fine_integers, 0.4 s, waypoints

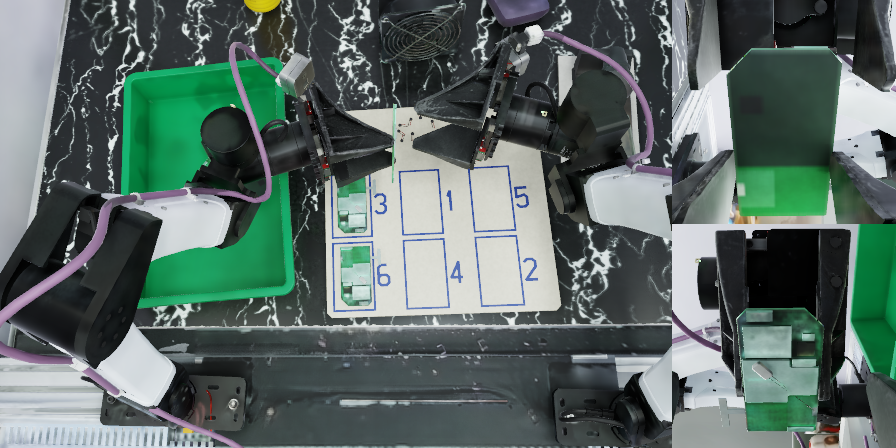R 338 -31 190, 29 96 0, 0 0 -100, 88. L 309 21 187, 32 -95 -1, 1 -1 100, 43. Camera 3 11 850, 29 9 -95, 4 -100 -8
33800,-3121,19032,-15603,2331,-2306,8800,30901,2117,18706,15642,2603,2499,4316

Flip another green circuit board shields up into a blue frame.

33273,-370,18829,-15495,2598,-2490,8800,30897,2118,18734,15641,2580,2515,3006
